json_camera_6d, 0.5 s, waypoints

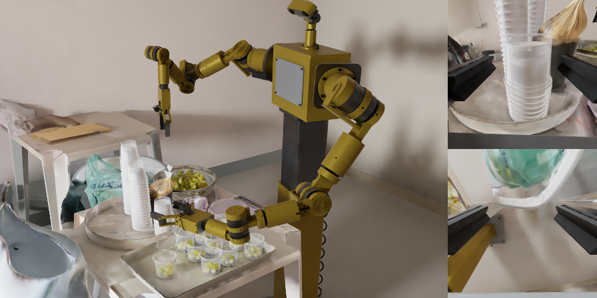R -278 -71 2367, -2 94 35, -32 -34 88, 91. L -222 215 1795, -73 -15 67, 68 -26 68, 90. Camera 910, 0 -94 -34
{"right": {"position": [-0.278, -0.071, 2.367], "rotation": [-0.946, 0.100, -0.309, -0.324, -0.340, 0.883], "gripper": 0.091}, "left": {"position": [-0.222, 0.215, 1.795], "rotation": [-0.070, -0.955, -0.287, 0.684, -0.255, 0.683], "gripper": 0.090}}

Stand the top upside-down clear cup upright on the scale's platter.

{"right": {"position": [-0.278, -0.071, 2.367], "rotation": [-0.946, 0.098, -0.310, -0.324, -0.340, 0.883], "gripper": 0.091}, "left": {"position": [-0.226, 0.213, 1.799], "rotation": [-0.069, -0.955, -0.288, 0.685, -0.255, 0.682], "gripper": 0.069}}
